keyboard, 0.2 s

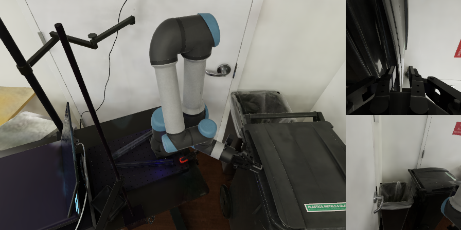R 354 863 457, 90 10 -43, 9 -100 -5, 24. Camera 1014, 0 75 66, 100 0 0

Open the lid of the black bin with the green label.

> d6 f6 w4 i1 e1 j1
